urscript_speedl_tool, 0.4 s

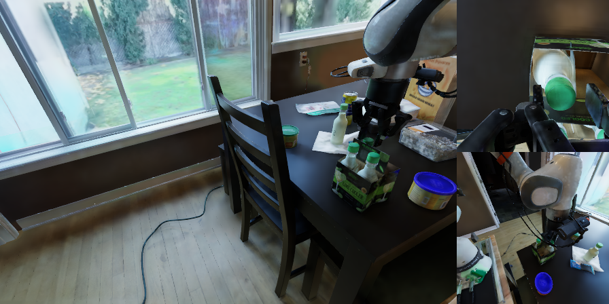R 357 324 521, 0 100 1, 45 1 -90, 42. Camera 494, -4 54 84, 100 8 0

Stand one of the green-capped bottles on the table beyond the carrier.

speedl(in_tool([0.000, 0.001, 0.005, 0.00, 0.00, 0.00]), a=5)
rq_move(134)
